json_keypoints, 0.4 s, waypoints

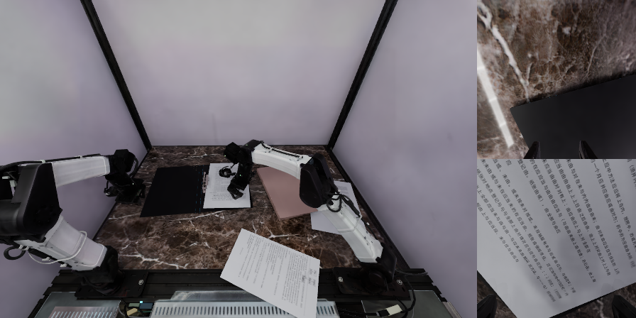R 352 1 48, 8 14 -99, 88 -47 0, 94. L 280 418 69, 16 -1 -99, 98 -9 16, 30. Camera -165 3 675, 76 0 -65, 0 -100 -1
{"right": {"points": [342.9, -16.5, 166.1, 301.5, 27.5, 47.7, 402.6, -25.7, 47.7]}, "left": {"points": [260.9, 420.1, 187.4, 304.7, 416.2, 73.0, 255.5, 420.5, 65.0]}}

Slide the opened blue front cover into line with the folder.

{"right": {"points": [342.9, -16.5, 166.0, 301.2, 27.6, 47.6, 402.7, -25.8, 47.6]}, "left": {"points": [204.7, 390.7, 164.1, 274.2, 396.1, 61.2, 212.8, 390.9, 40.0]}}
